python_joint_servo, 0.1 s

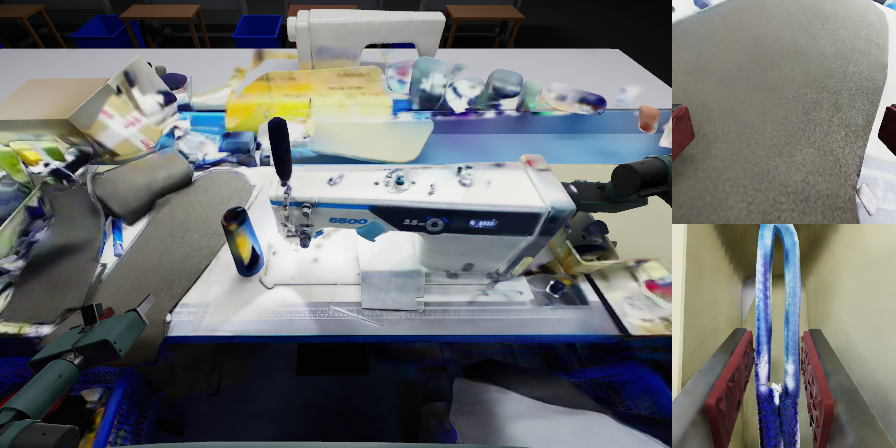R joints 153 -61 49 55 42 -69 -165, 707 -567 61, 47 -2 -88, -5 -100 -1, 20. L joints -52 -97 105 -141 22 38 -25, 442 422 51, 87 1 -49, 16 -95 28, 86. Base. Camera 161 2 656, 64 0 -77, 1 -100 0
right.servo_j([2.679, -1.068, 0.847, 0.952, 0.742, -1.202, -2.876])
right.gripper.move(0.020)
left.servo_j([-0.903, -1.701, 1.835, -2.461, 0.377, 0.661, -0.440])
left.gripper.move(0.086)
base.move(0.000, 0.000, 0.000)

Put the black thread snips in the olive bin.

right.servo_j([2.651, -1.078, 0.844, 0.926, 0.735, -1.156, -2.878])
right.gripper.move(0.000)
left.gripper.move(0.085)
